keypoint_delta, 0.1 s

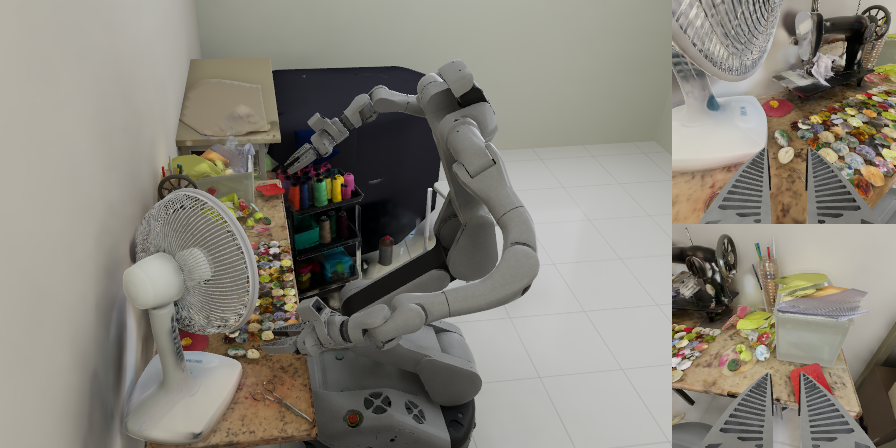R -162 1105 1975, -78 57 -24, -30 0 96, 35. L -163 1151 1159, -79 50 37, 42 -1 91, 49. Base. Camera 1238, 0 56 83, 100 0 0

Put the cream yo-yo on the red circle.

R500500500502500496499500504 L503517494511501511501501506 B500500500
